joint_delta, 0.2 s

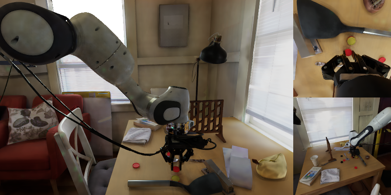R joints -22 49 5 -88 -6 136 -59, 667 -210 26, -1 1 -100, -71 70 1, 31. Camera 187 -515 458, 70 68 -22, 69 -72 -3

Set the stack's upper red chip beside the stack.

R501502499501500505503490
